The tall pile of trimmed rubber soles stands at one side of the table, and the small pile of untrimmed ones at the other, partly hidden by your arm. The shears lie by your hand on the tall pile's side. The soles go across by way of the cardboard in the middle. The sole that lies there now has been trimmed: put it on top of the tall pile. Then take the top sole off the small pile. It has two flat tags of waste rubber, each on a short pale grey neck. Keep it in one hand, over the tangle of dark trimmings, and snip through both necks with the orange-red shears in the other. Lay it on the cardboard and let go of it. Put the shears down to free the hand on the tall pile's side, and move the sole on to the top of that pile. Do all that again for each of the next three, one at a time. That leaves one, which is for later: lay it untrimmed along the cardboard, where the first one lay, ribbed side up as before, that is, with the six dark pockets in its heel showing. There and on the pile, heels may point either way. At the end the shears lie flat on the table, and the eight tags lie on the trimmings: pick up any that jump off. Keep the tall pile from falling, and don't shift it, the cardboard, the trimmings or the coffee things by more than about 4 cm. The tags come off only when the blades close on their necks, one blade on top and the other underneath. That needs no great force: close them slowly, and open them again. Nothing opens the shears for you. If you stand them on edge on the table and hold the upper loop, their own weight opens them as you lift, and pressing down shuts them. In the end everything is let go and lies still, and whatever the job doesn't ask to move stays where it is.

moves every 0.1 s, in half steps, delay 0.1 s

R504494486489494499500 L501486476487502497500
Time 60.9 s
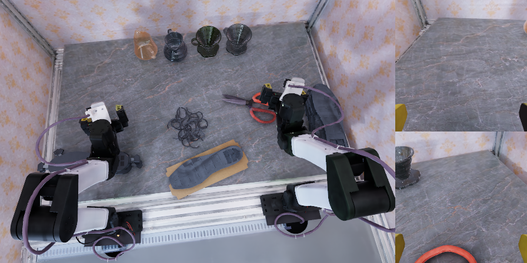C572 R572690355515536592598505482093 L410695334462535586592507537093

R508488472476490499500 L500470453472504495500
R515458459467482498500 L500436422461508491500
R523428455466480497500 L500414406452510486500
R520432455465476495500 L502434402446510485500
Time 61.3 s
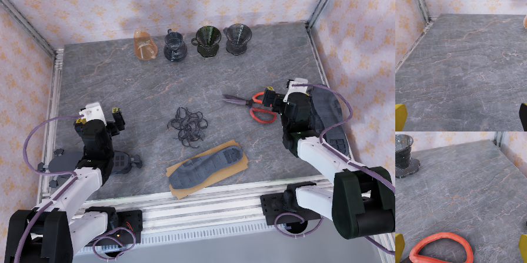C572 R574687351511544589599504485093 L410686328464541583593509536093

R513460450459476495500 L506472398440510485500
R508490447455476493500 L509506399436510486500
R508498441452474496500 L508502397440510485500
R508488438456474497500 L508476400449510485500
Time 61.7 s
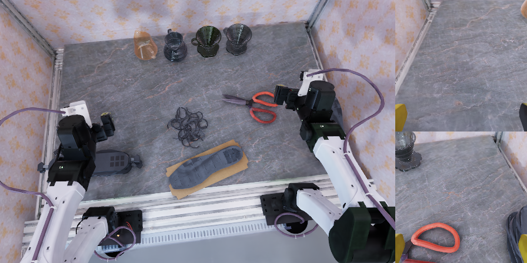C572 R578678346506557582600501492093 L409675317469560574594511531093

R507478440463476499500 L507462408457510486500
R503476438463474499500 L510460406457514486500
R505476434463474499500 L510464400454514486500
R504476439466476500500 L513470406457514489500
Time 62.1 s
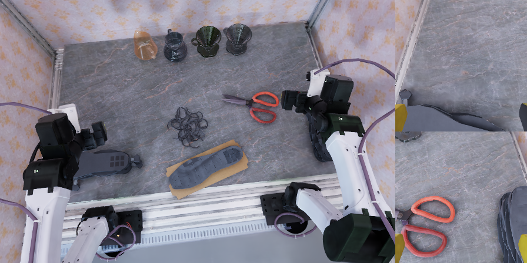C572 R582675339500571570600500501093 L408667306474574562595510528093

R507478442466476500500 L516472403456516487500
R506484448467476498500 L516480403453516487500
R508482454470476499500 L514478408456514487500
R503484463477480498500 L518486425467514488500
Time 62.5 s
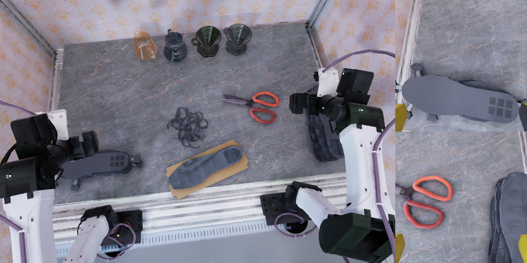C572 R585671333496581559600499508093 L407661294479585548597511524093

R501484463479480499500 L519488435471514487500
R502484462479482499500 L517488442474512488500
R506480464479484499500 L515482449478512490500
R505482465480484501500 L515482456482510491500
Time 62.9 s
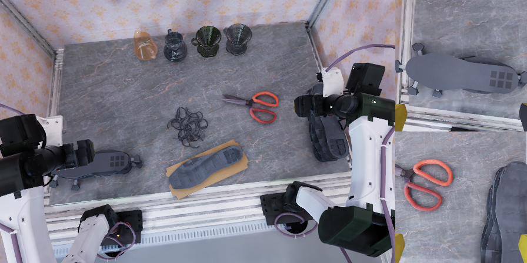C572 R587668329493586550599499515093 L407659287483591537598510519093

R500486469483486501500 L516486460485510492500
R500486472486486502500 L516490469489508493500
R499484474487488503500 L514494476492506494500
R503480479488488502500 L513494481495506494500
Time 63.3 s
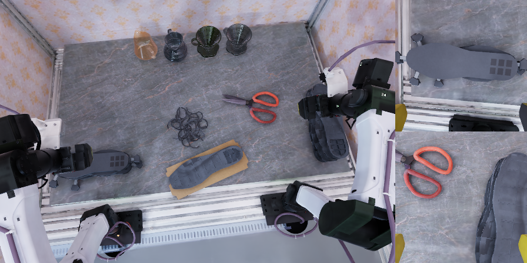C572 R589667326492590544598499520093 L408658283485594532598510517093

R503480479488488502500 L511492485496506495500
R499486483491490502500 L511490488499504496500
R494490484493492504500 L511490488
R493492485495494504500 L509492489
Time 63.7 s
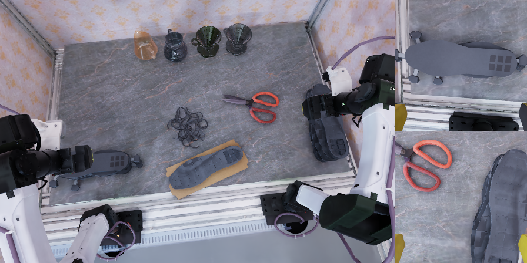C572 R590665325492591540597498523093 L408657282486594531598509515093

R493490488497496503500 L506496492
R495490491 L503498495
R495490491
R495492494
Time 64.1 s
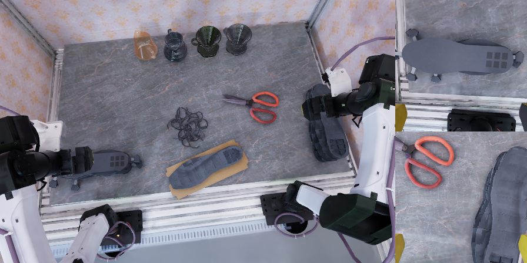C572 R590665324491592538597499525093 L409657281488595530599508514093

R496494495
R497498497
hold
hold
